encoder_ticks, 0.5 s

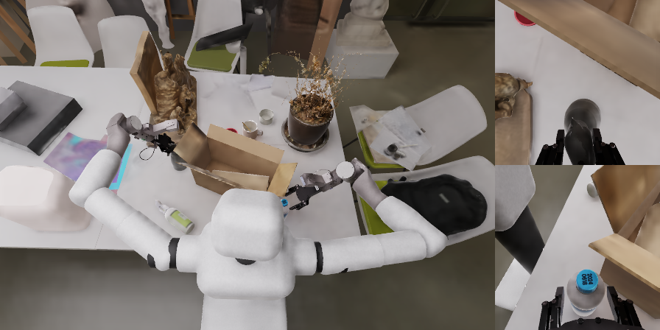R joints 113 81 -130 -110 49 -8 70, 264 -178 208, -24 75 -62, 96 30 -2, 55. L joints -108 56 129 -63 -47 1 -64, 533 368 183, 20 -41 -89, -97 -22 -12, 36. Camera -140 2 1215, 49 0 -87, 3 -100 1
3334,2974,569,791,2608,1957,2846,55,816,2682,3510,1336,1509,2057,1319,36

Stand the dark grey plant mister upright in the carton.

3334,2974,569,791,2608,1957,2846,56,755,2698,3507,1315,1520,2091,1271,0
